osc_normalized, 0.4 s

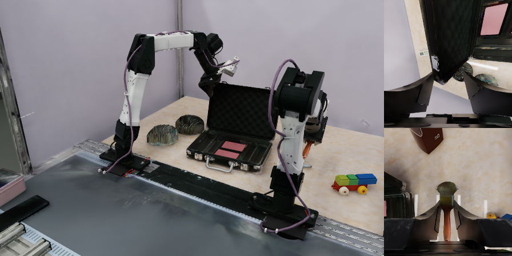R 351 -308 100, 79 0 -61, -1 -100 -1, 34. L 411 124 216, 34 -39 -86, -94 -6 -35, 75. Camera -836 -459 670, 79 44 -42, 49 -87 0

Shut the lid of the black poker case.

[0.131, -0.239, -0.064, -0.009, 0.019, 0.030, 1.00, -0.217, -0.016, 0.039, 0.012, -0.086, -0.010, -0.60]
